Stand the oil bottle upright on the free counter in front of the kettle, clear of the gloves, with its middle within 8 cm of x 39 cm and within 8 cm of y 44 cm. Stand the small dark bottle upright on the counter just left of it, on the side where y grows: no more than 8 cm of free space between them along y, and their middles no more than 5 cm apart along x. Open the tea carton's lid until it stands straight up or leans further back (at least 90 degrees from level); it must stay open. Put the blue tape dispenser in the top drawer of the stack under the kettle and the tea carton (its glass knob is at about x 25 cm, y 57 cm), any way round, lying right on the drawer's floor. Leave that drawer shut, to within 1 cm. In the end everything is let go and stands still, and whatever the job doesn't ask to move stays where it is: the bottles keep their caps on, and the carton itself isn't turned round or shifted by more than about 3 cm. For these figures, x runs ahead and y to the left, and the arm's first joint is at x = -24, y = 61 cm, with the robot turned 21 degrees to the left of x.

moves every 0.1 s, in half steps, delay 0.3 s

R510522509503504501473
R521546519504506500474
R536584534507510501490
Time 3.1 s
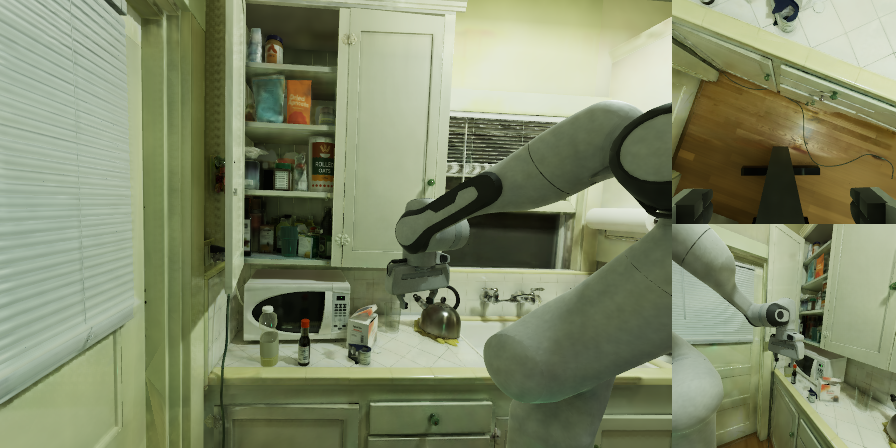C503 R556565434502600500592498539079e599480328

R543600545508512503510
R549610549510514504500
R551612548510514502500
R551612548510514502500
R550612551510514502500
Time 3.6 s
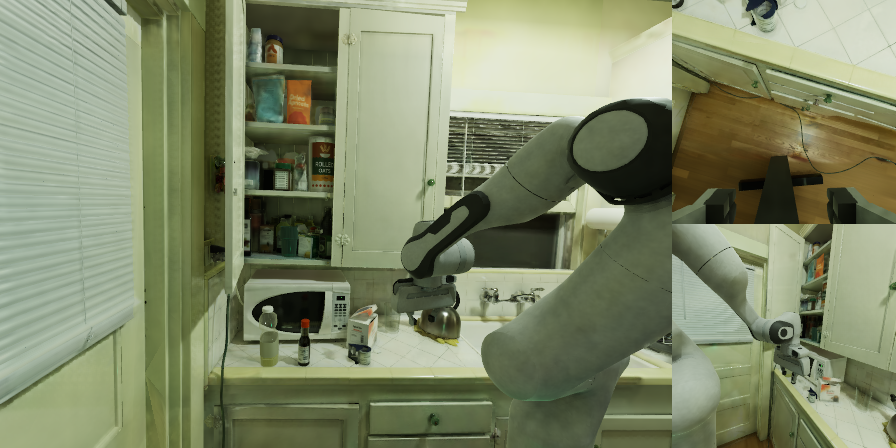C503 R564582441501600505595498531052e595476339

R550610551512514502500
R549612549512512502500
R550612551510514504500
R550612551510514504500
R545612550510512502500
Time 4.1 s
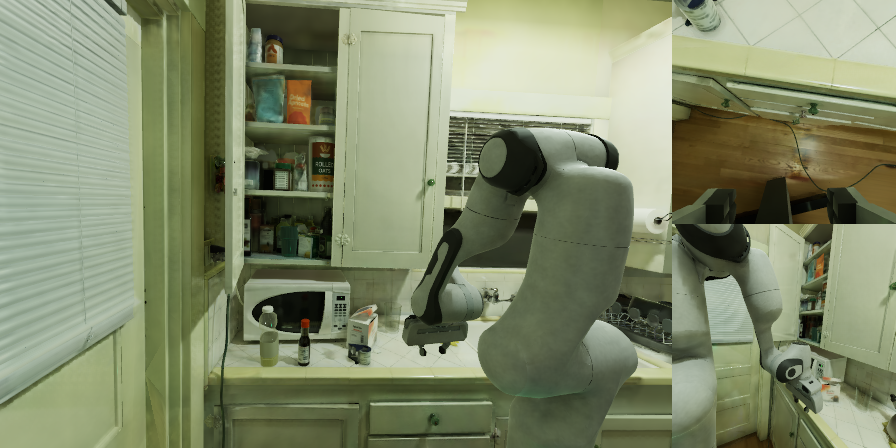C503 R577611453500599514598498518052e588476374

R542612547510512502500
R531618543508508503500
R524622542506506504500
R514622533
R505618528504502500500
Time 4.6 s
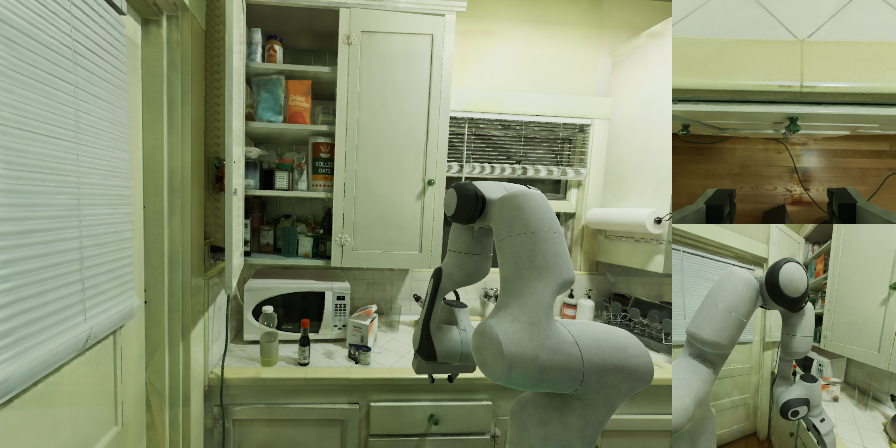C503 R590641464500597523600499505052e590496412

R500586522
R503562516
R502522510
R502504504
hold
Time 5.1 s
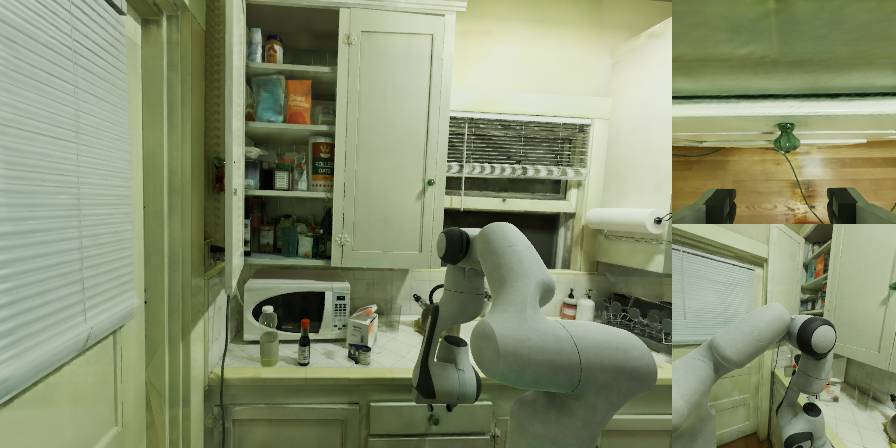C503 R593669471499597526600500503052e595523432

hold
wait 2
R502524514500500500492
R503546532500500500492
R504564540
R502564536500500500505
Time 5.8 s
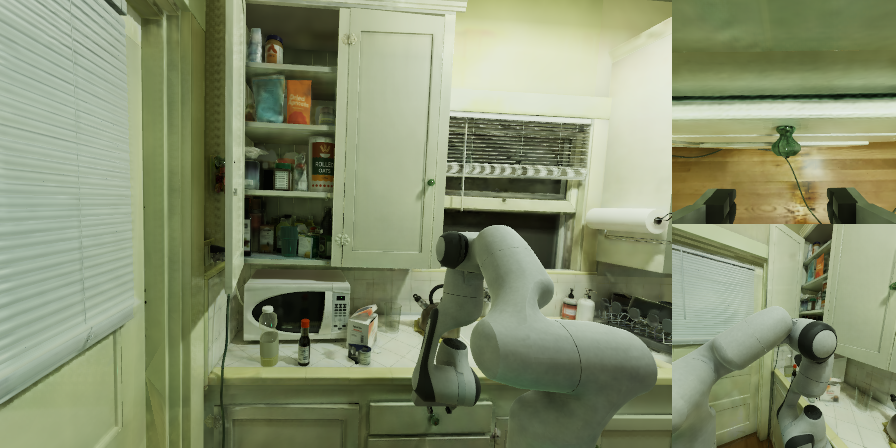C503 R593671472499597526600500503048e596526433

R501550523
R499544518
R499524507502500499481
R499510503502500499481
R500498500500500500491
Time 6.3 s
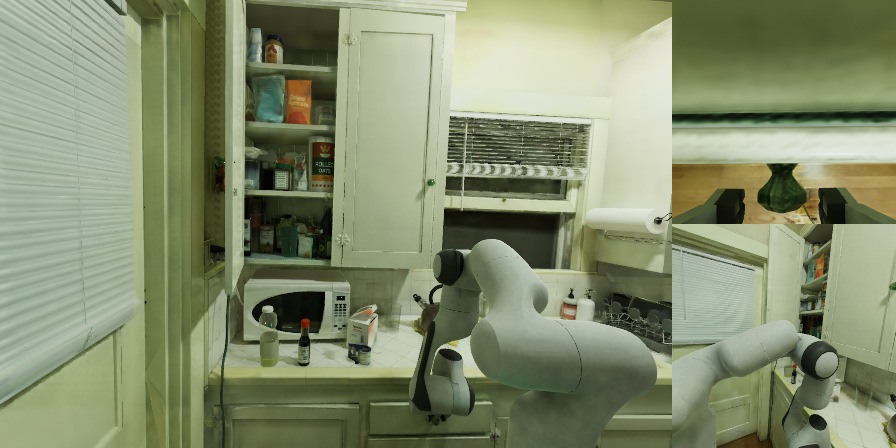C503 R593685479499597525600500503042e596538437

R500500500
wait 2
R500500500500500500514
R500500480497500499494
R501500461496500500488
R502500434491500499488
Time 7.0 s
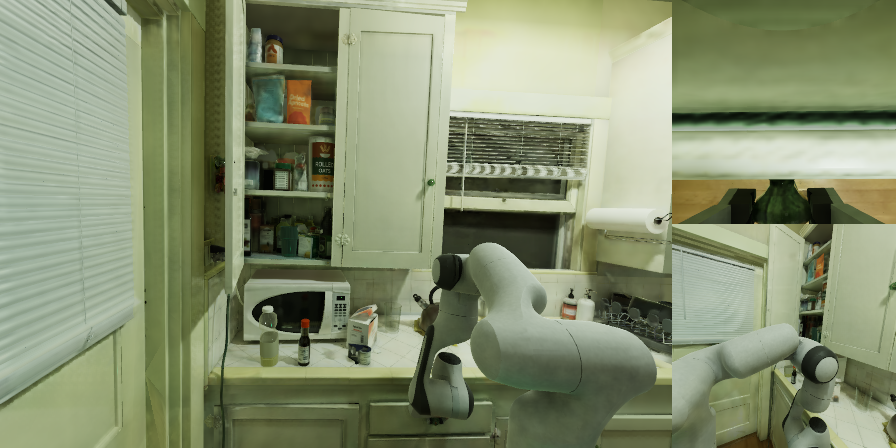C503 R593687480499597526600500503030e595541437

R503498414489500500488
R502498397487502501494
R503500394487504501494
R503500394487504501494
R503500399487502499504
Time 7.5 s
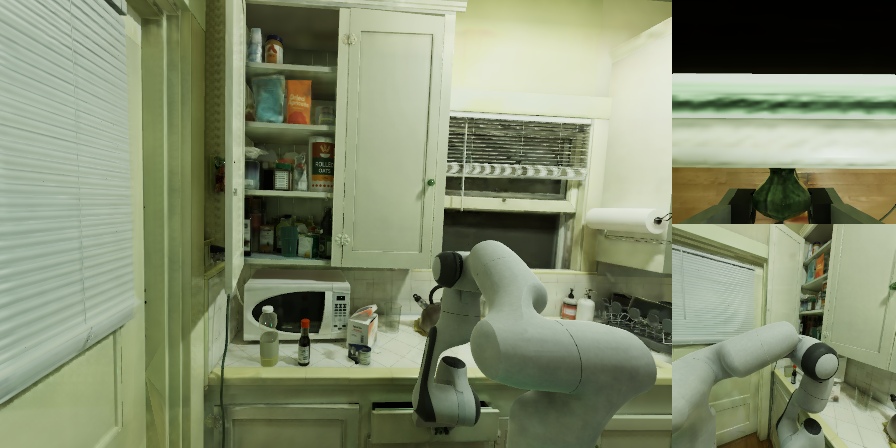C503 R594687466500598519600500505029e596539437

R503500410489502500500
R503500420489502500500
R502500443494502501500
R502500458494502501500
R500500480498502501524
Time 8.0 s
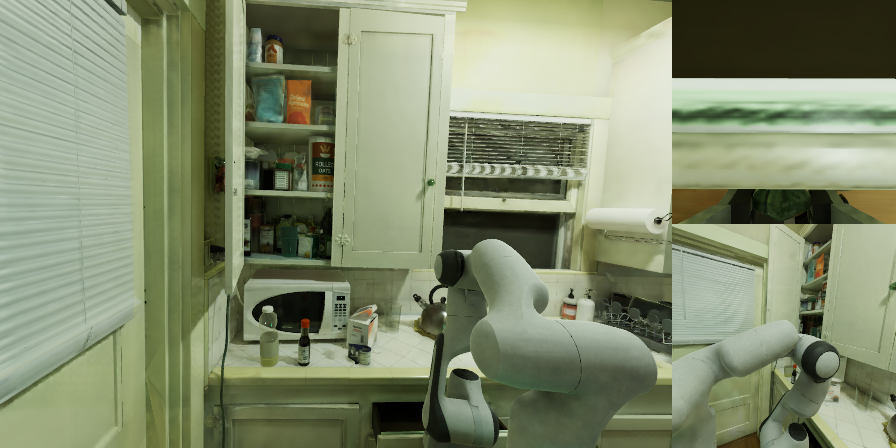C503 R595687441500600508600500504029e597538437

R499500494498504501524
R500500500500502500517
hold
hold
hold
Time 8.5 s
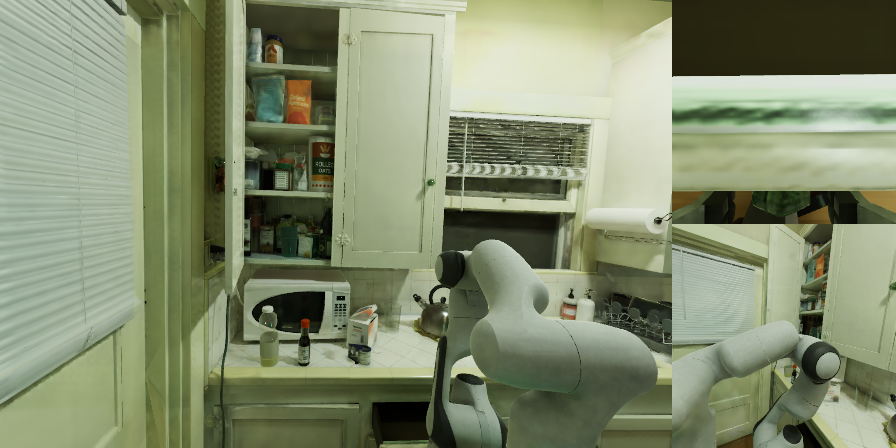C503 R595687434500600505600500503053e597539437

hold
R497474497
R494444496
R484402498500500500527
R476386504500500500527
R451392527498500501515
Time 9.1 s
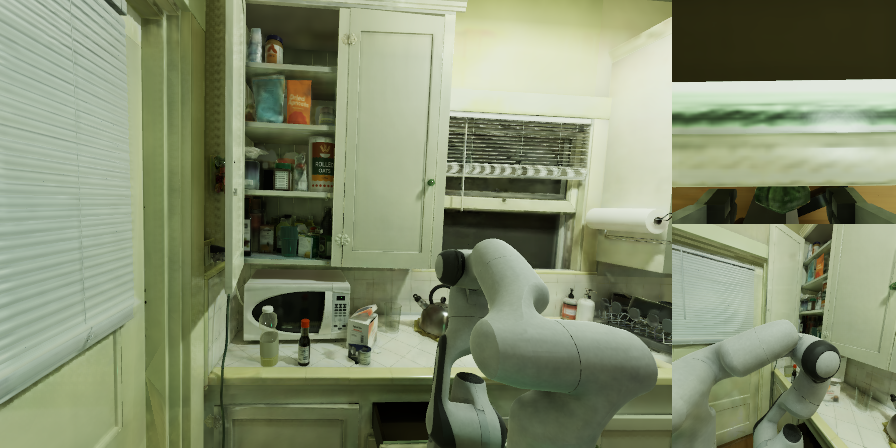C503 R595684434500600505600500503051e596535435

R435408547
R422420566
R422422568
R422424568
R425424569
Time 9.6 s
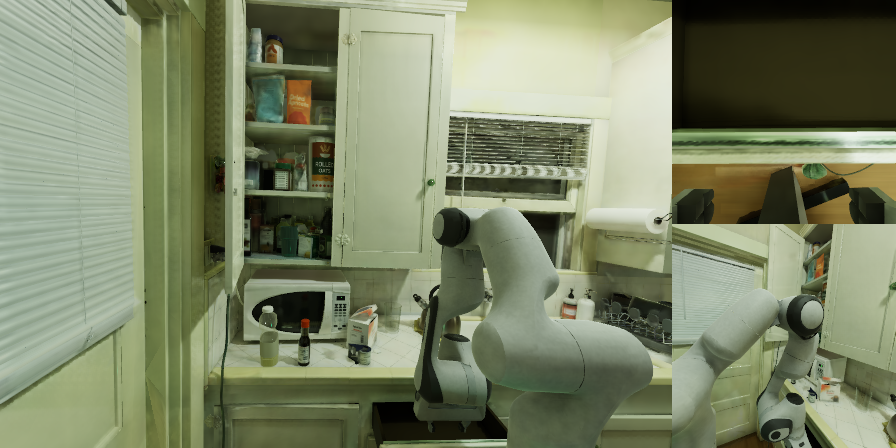C503 R583658442499600506600501503078e587507423

R424428572498500501500
R422432577
R423446585
R424456591
R422476598
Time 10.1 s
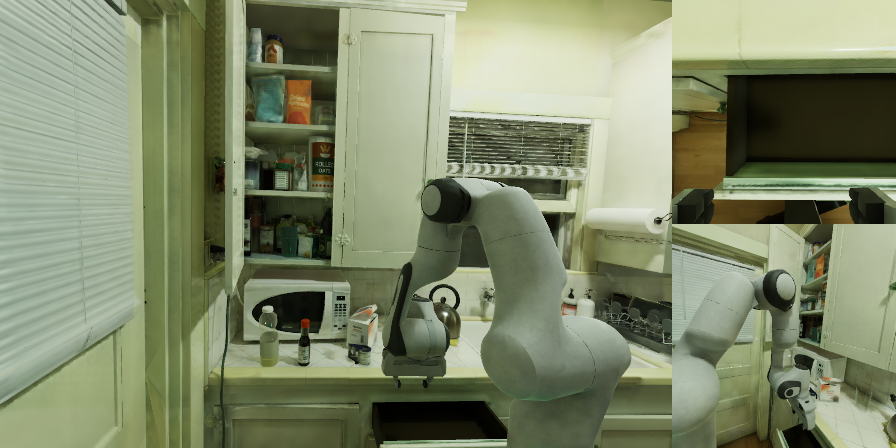C503 R561638461498600505600502504077e572492407

R425490606
R430504606
R433506603499498498500
R452504575
R466502554
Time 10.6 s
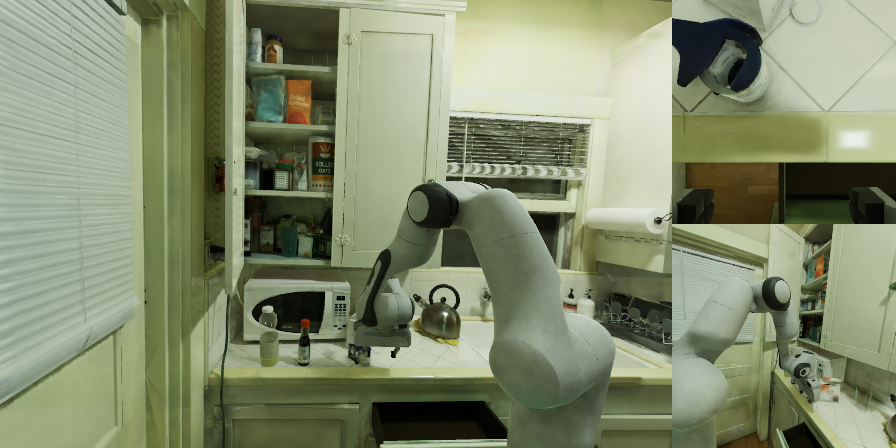C503 R540629486498600505600502504078e563495407

R488502523
R497500508
R504500498
hold
hold
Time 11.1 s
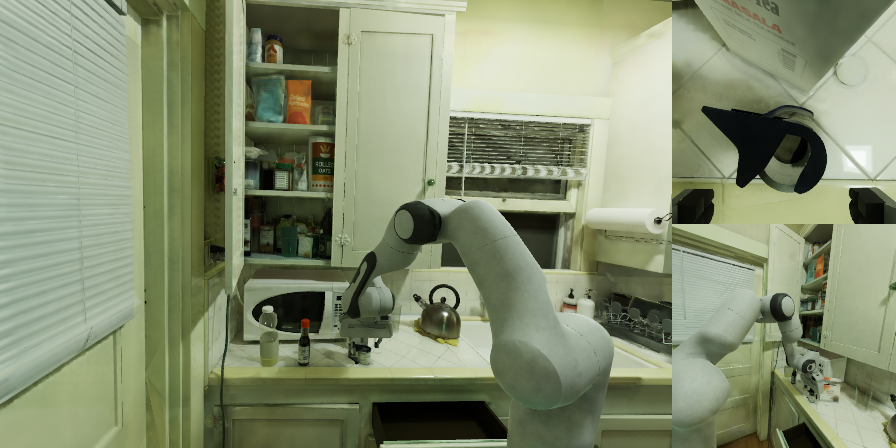C503 R530630500498600505600502505078e558504414

hold
hold
hold
hold
R499506503
R499510507
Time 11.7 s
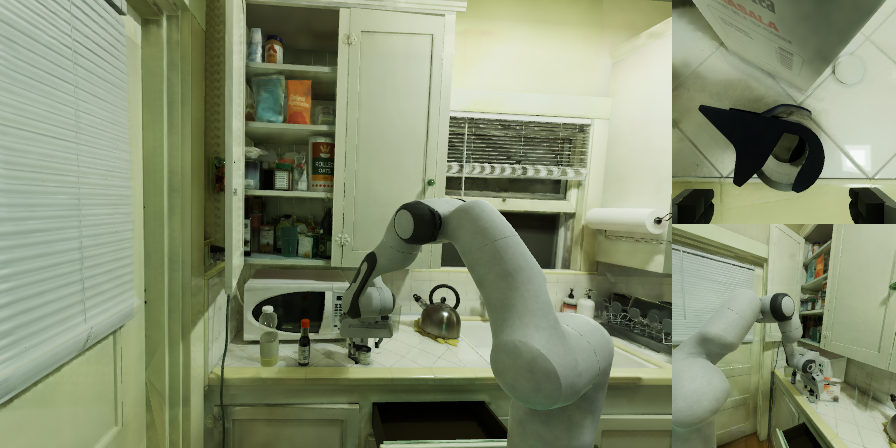C503 R531630500499600505600501504078e558504414

R498514512
R499514513
R498512512501502502500
R498512510
R496516506
R498516505
R498516505
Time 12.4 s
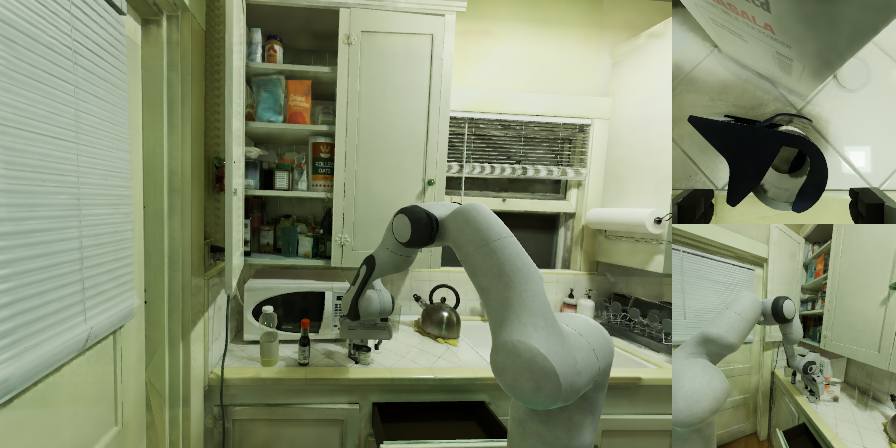C503 R531633502499600505600501504078e558506415

R499514507
R498516505
R498516505
R498512505
R500506504498500501494
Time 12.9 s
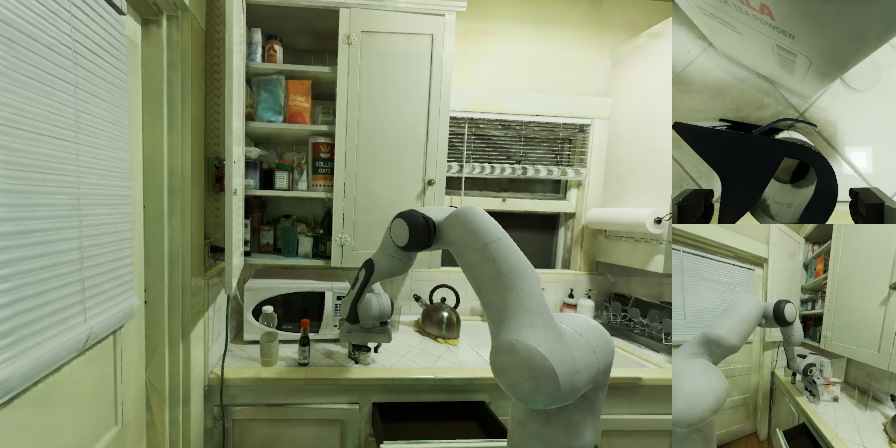C503 R530636503499600505600501503078e557509417

R499502503498500501494
R498502501498500501488
R499502503501500502488
R498502501501500502488
R500502500500500500488
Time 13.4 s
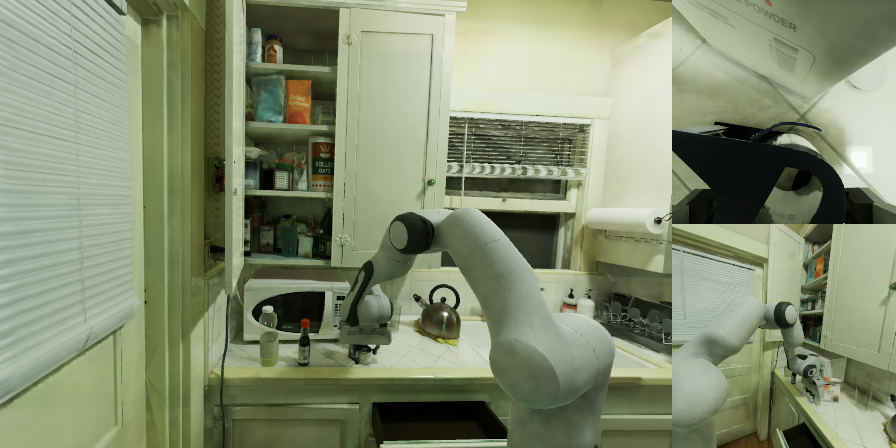C503 R530638503499600505600501503067e557510418

R500502500498500501494
R500502500498500501494
R500496500500500500494
R500490500500500500504
R500484500
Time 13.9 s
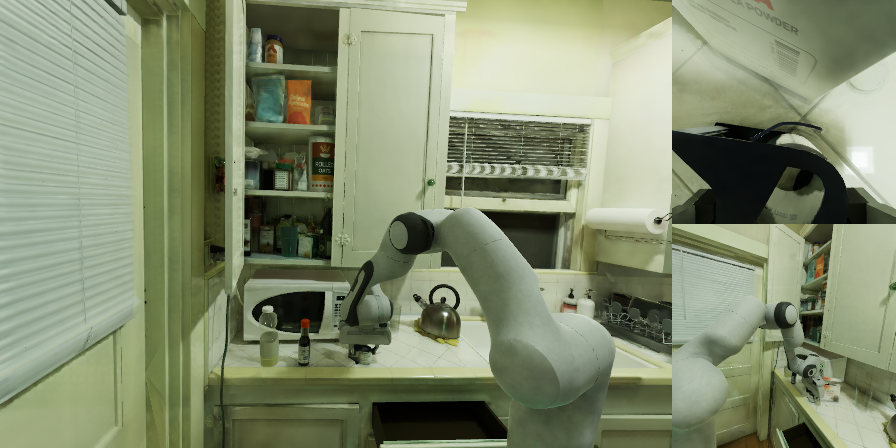C503 R530638504498600505600502503062e557510418

R500478500
R501478497
R502486499
R502492499
R502496499
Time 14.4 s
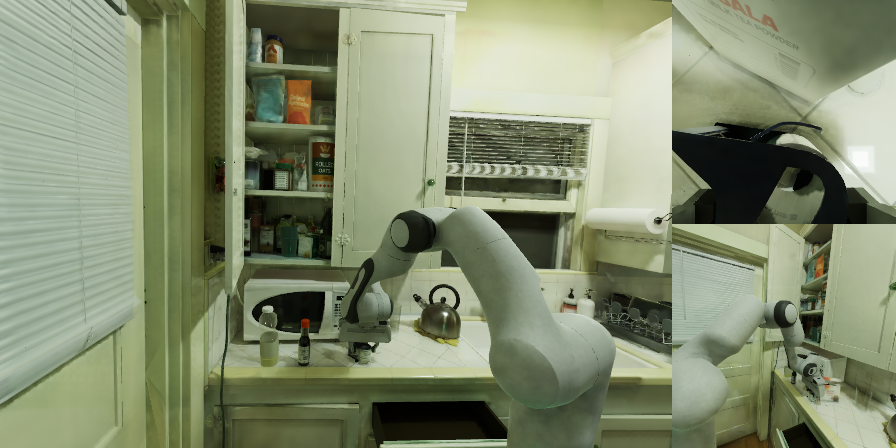C503 R530636504498600505600502503062e557509418

R502496499
R502496499
R500496500
R500496500
hold
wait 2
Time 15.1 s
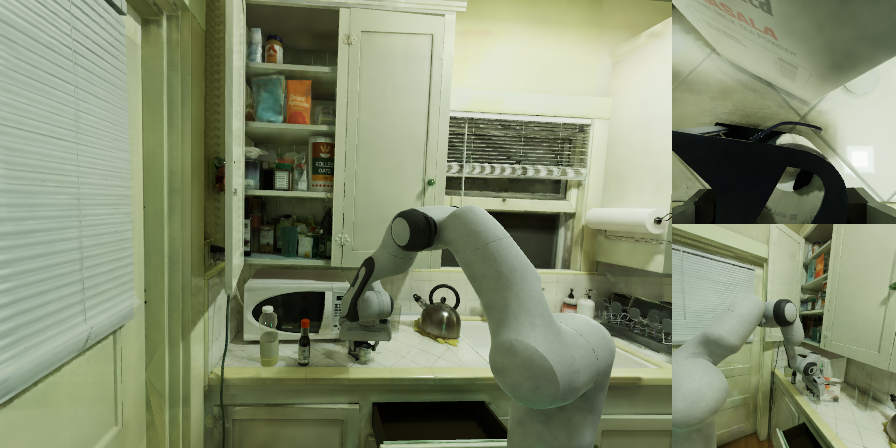C503 R530635504498600505600502503062e558508417

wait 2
R511498474
R520496450
R535492413
R541492393
R556494382
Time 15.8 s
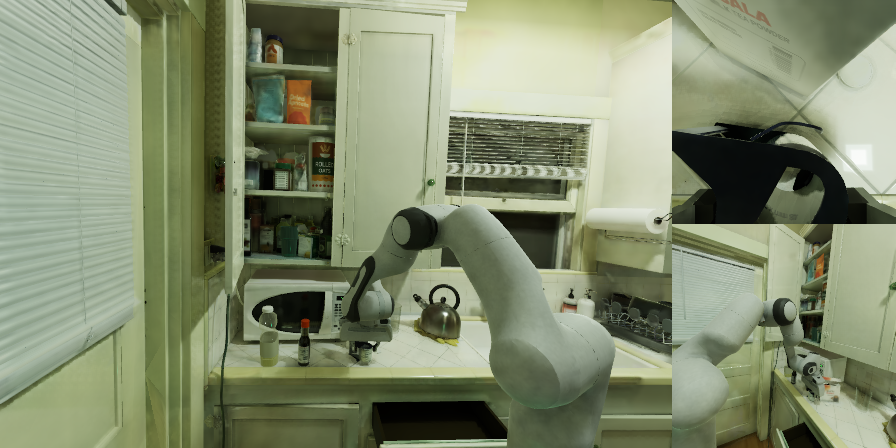C503 R532634500498600504600501503062e558506415

R563496388
R584506407
R598514423
R610534451
R608548467
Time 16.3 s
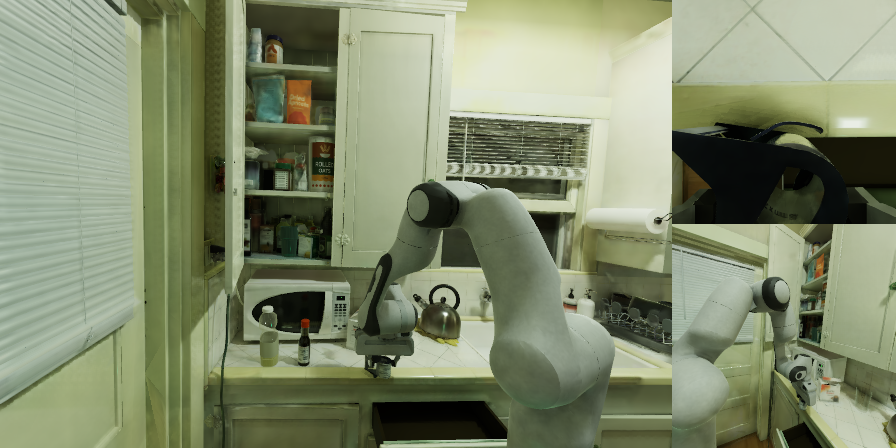C503 R545633473499600504600501503062e565494406

R590580486
R574602495
R550620505
R539622510
R523622512
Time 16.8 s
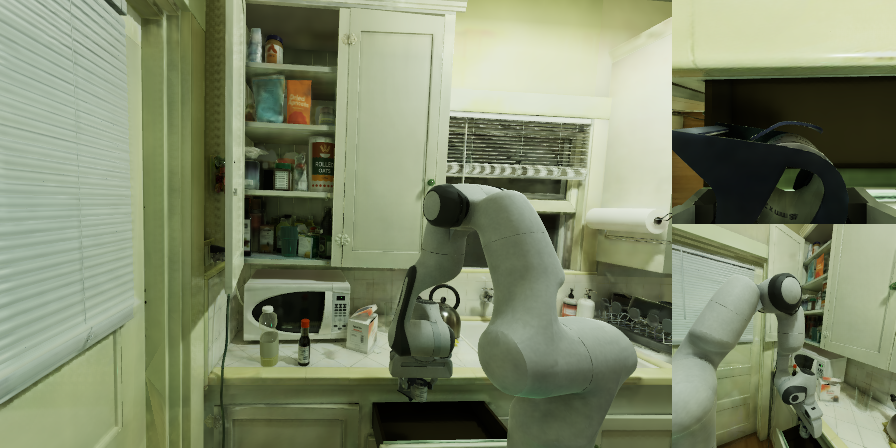C503 R572646462499600504600501503062e577498413

R514620512
R505596511
R502570510
R501542508
R500532504
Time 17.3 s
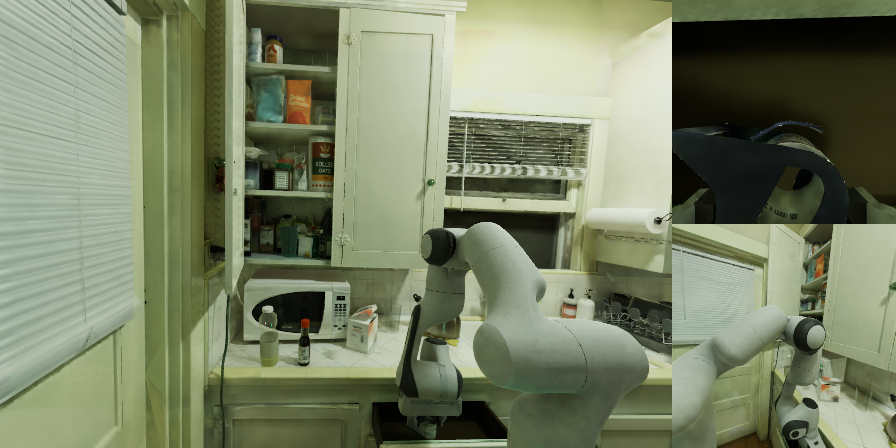C503 R580678462498600504600502503062e584524433

R501522502
R501516502
R502508504502500499517
R501504502502500499517
R501502502500500500513
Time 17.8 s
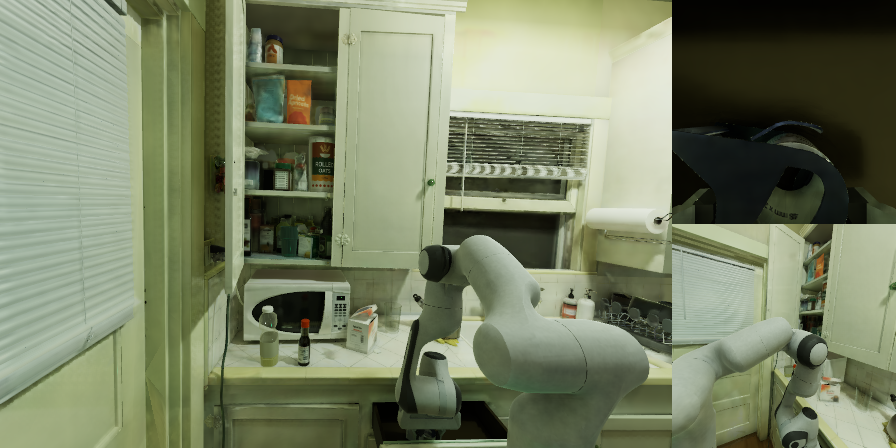C503 R580687463498600504600502503062e584535436

hold
hold
hold
hold
hold
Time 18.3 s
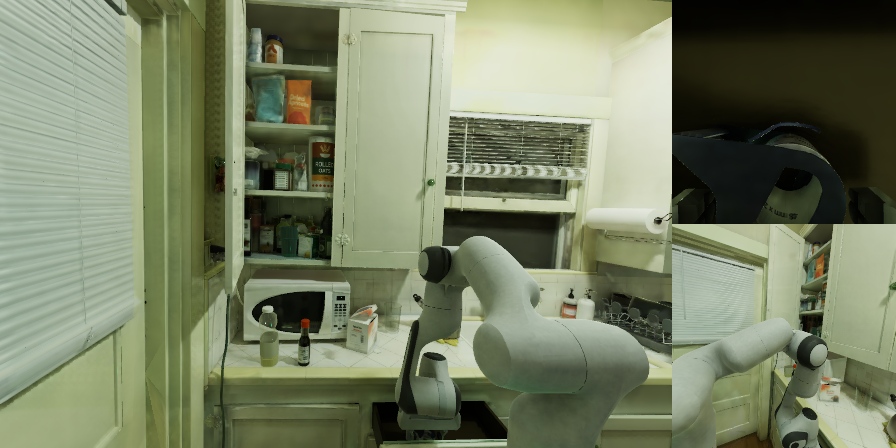C503 R580688464498600504600502503077e584535436

R501470497
R500438496
R504404485
R506396473
R518424440
R529452416499500498500
R532478417
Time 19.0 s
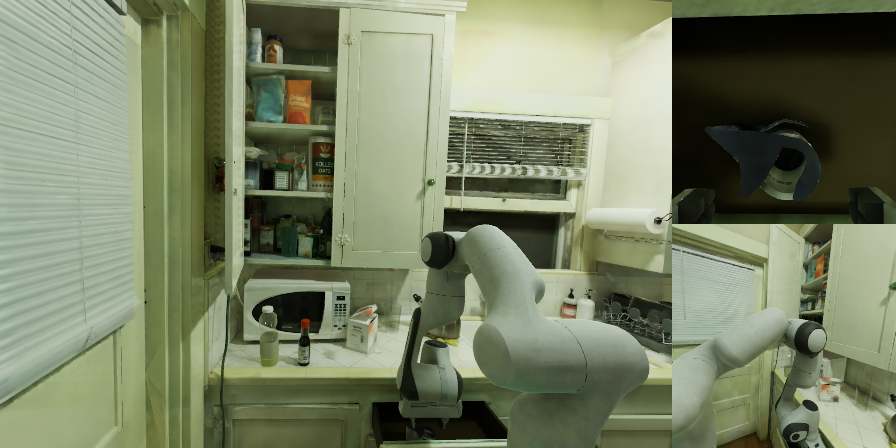C503 R581674462498600505600501503077e585524433

R523484438499500498500
R508490473
R502496495
hold
hold
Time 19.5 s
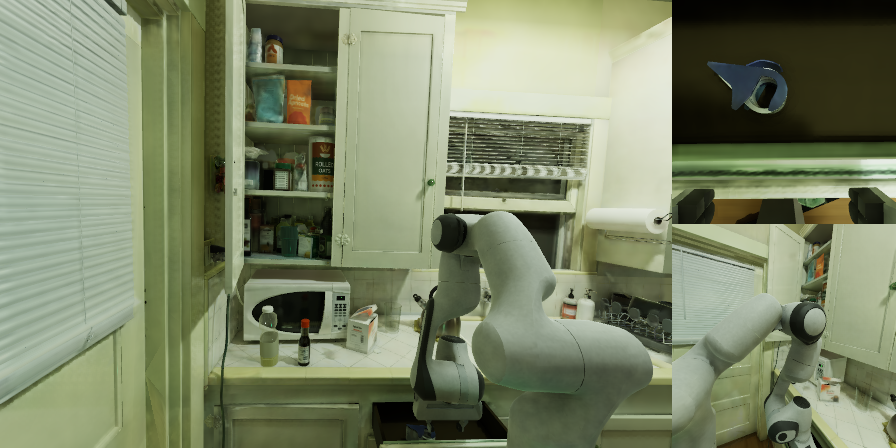C503 R587665445500600503600500503077e589513427

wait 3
R508502479498500501494
R517504458496500500494
R529508431494500501488
R534510422494498501488
R528522434496498500494
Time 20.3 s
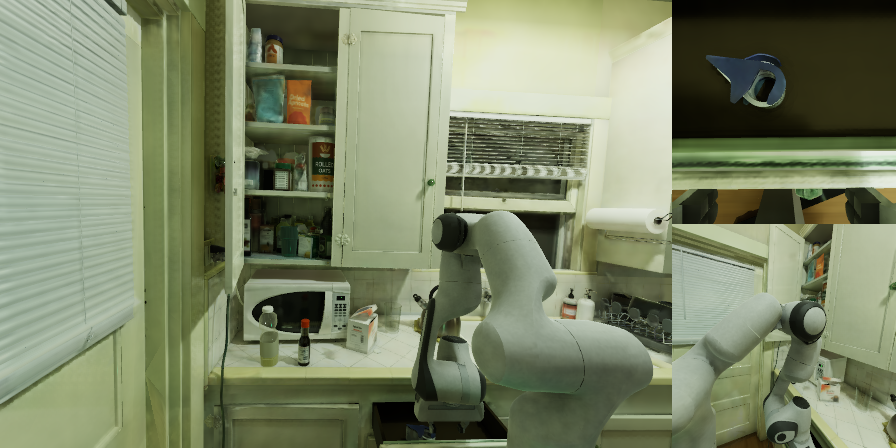C503 R588665443500600502600500503070e590513427

R522534454497500499488
R508560479498500501488
R502578490498500501488
R503582501500500500488
R502572504502500499488
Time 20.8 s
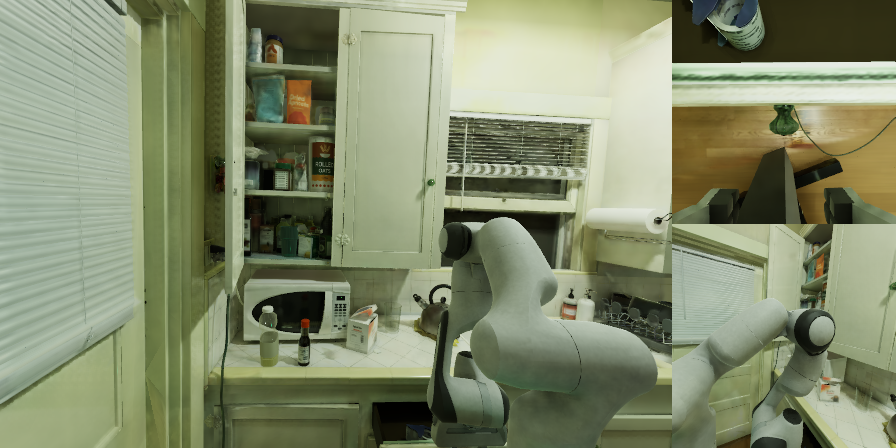C503 R595671427500600497600500503040e596520430

R500542515502500499488
R500524522500500500491
R499506529500500500488
R498500527
R498498536503500501496
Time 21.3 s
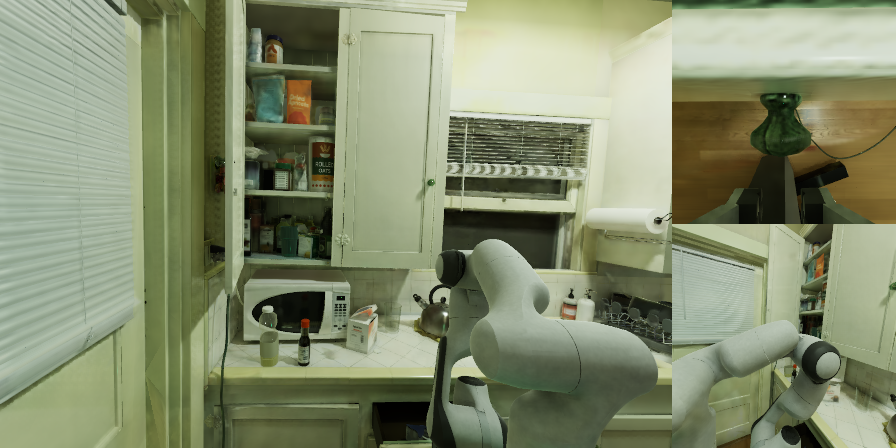C503 R595688427500600497600500504011e598538436

R497498545504500500495
R498500571511502500500
R497500590515502500500
R498500597517500499500
R497498595515500500500
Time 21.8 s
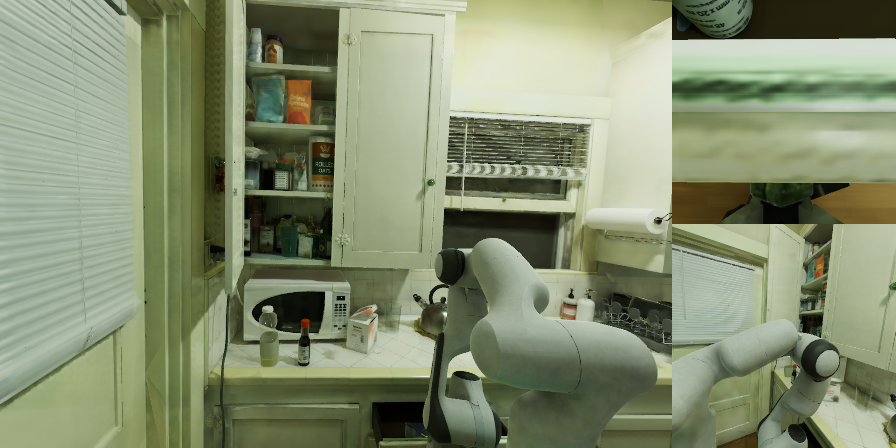C503 R595688436500600499600500504000e597537436

R496500588513500501500
R495500591515500500500
R497500584515500500500
R496498573513502501500
R497498549507502501500
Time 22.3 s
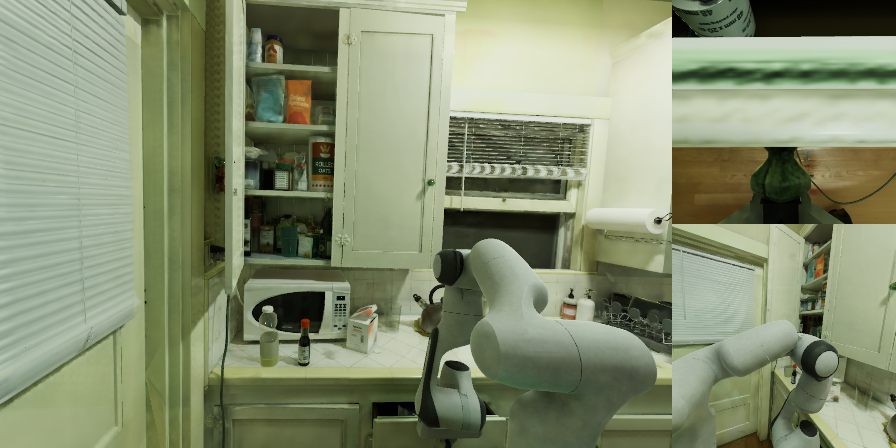C503 R594688459500599512600500504000e596538437

R498500536
R497500529
R498500531
R498500520
R498500510
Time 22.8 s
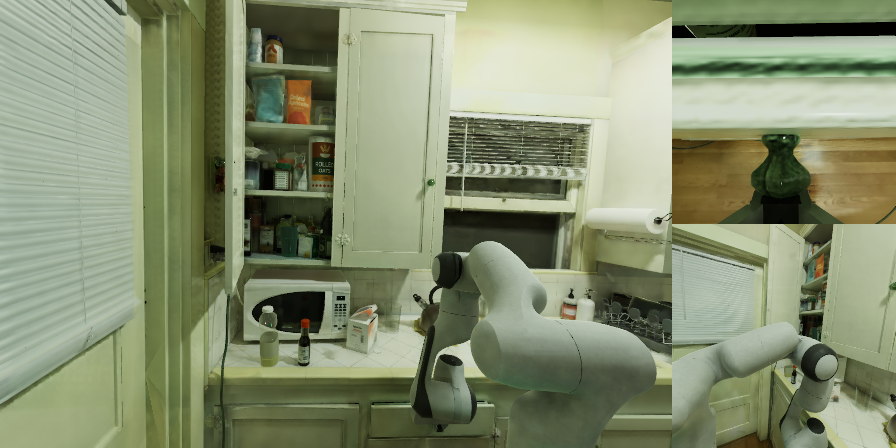C503 R594688473499598519600500503000e595540437

hold
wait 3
R501474487
R501448471
R485406465500496500500
R470384471501494502500
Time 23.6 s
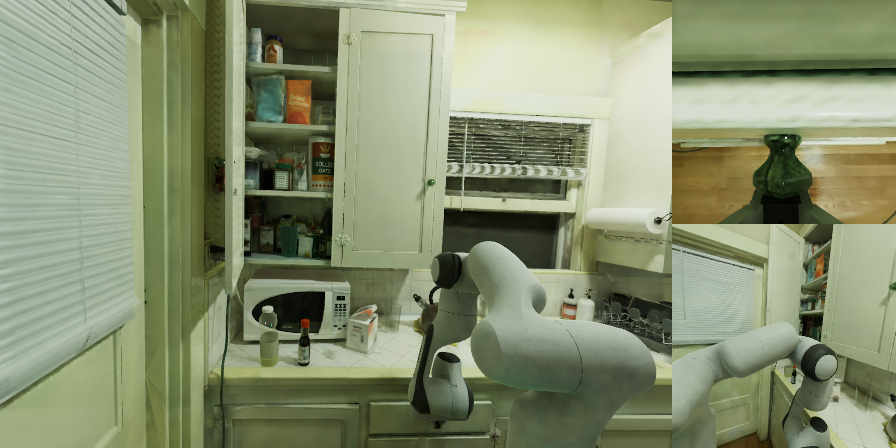C503 R593688476499598519600500503000e594538437

R454374483503492501500
R448376485503492501500
R442380492503490501500
R439380494503490501500
R430388499502488499540
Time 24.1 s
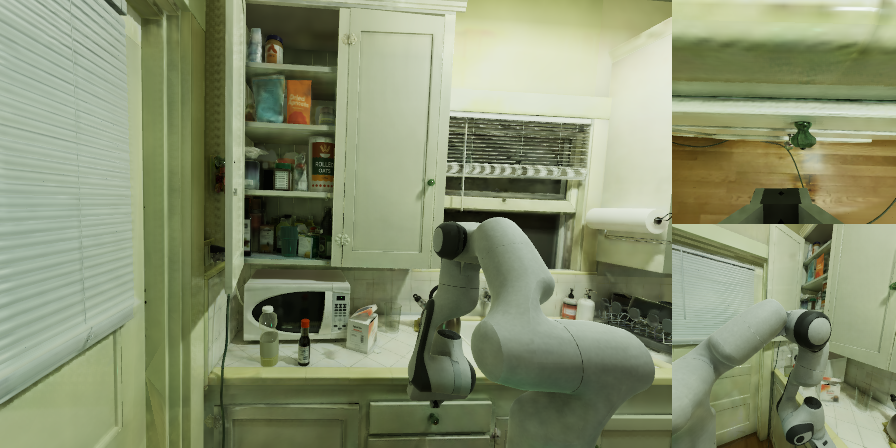C503 R587662471498598522600500508000e591516428

R419396504502484499540
R405408512503482501540
R404416519503482501527
R401424523501480502513
R395426525501478502505
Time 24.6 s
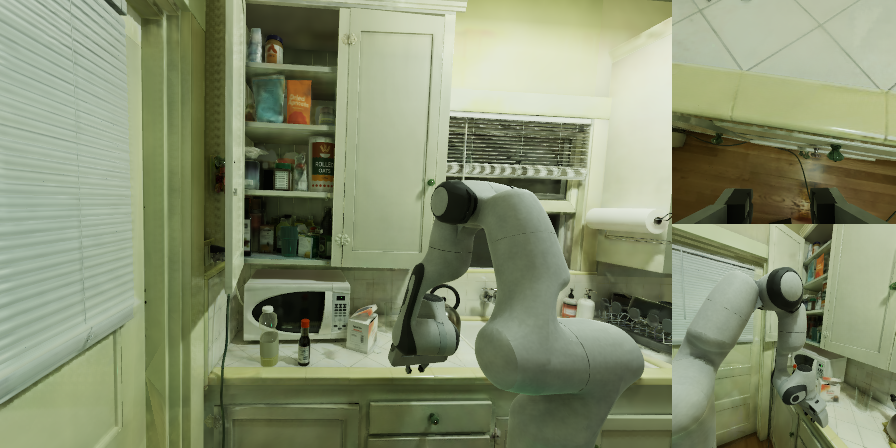C503 R567632472494597525598500521040e580492408

R394430528501478502500
R394436528503480501500
R387446531503482501500
R385452532502482499500
R382466535502482499500
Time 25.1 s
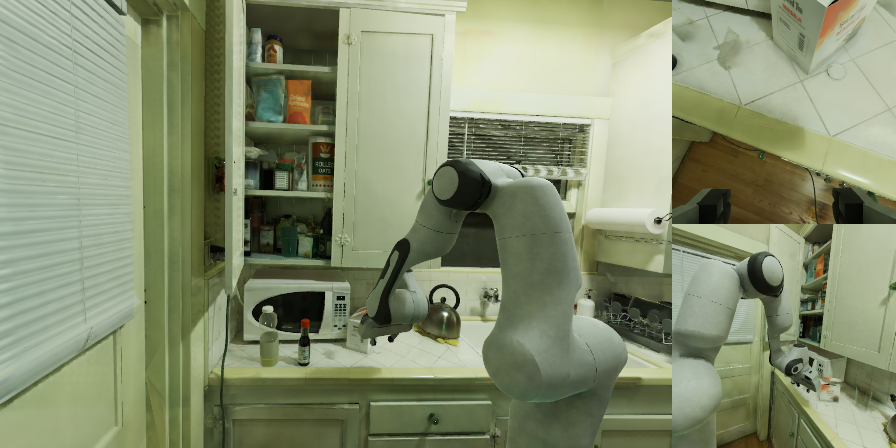C503 R539612478487596527592501540058e573484395

R380476536502484499500
R377492537503486501500
R373498539502488499500
R380504540502488499500
R384504539502488499500
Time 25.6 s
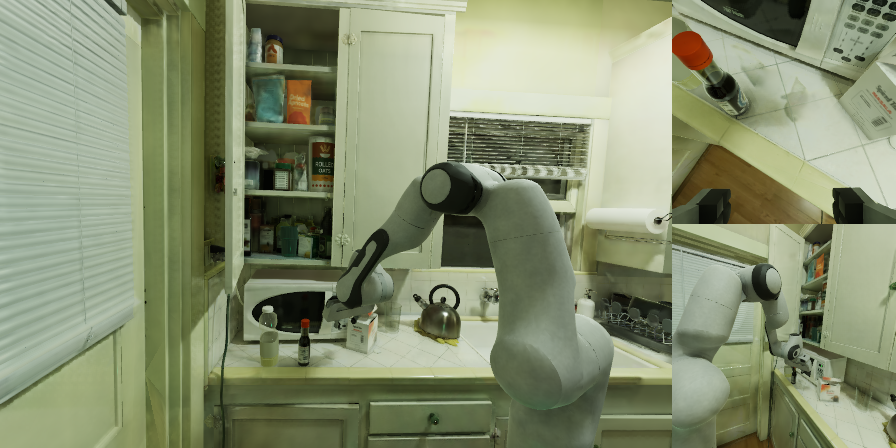C503 R506602486482595527584501554058e564487396

R417502529500492500500
R443502520500496500500
R479500511
R495498504
R504500500
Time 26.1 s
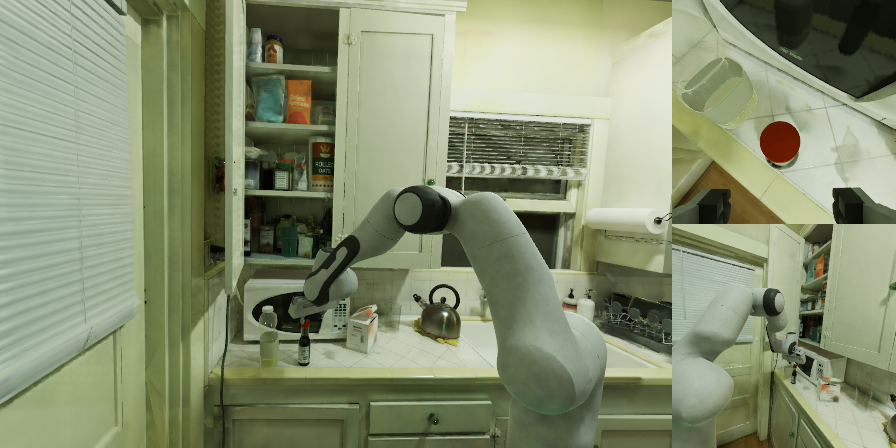C503 R478603494478594527578500562058e552498403

R504498500
R504498500
R504498500
hold
hold
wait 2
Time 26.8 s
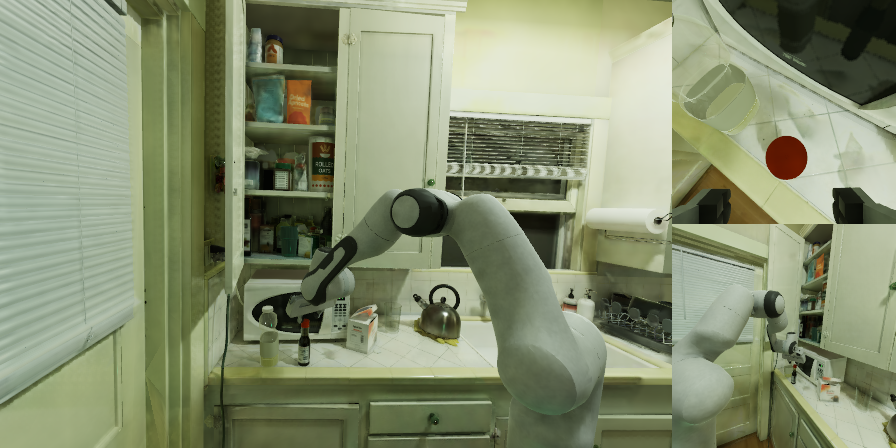C503 R476602495478594527578500563058e551499404

hold
R498504505
R495508509
R492510512
R490510513
R492508512
R493508514
R494510511500498500494
R495514509500498500494
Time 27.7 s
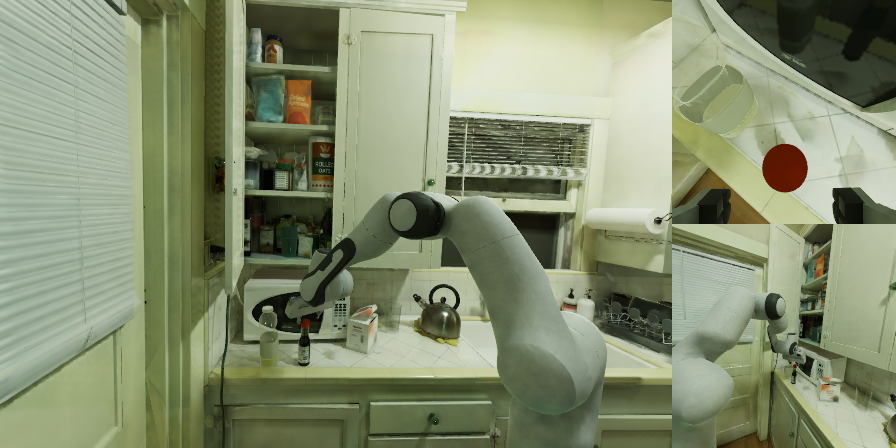C503 R475604497478594527578500563058e550501406

R494514507500500500492
R494514507
R492512508
R492514508
R492514508
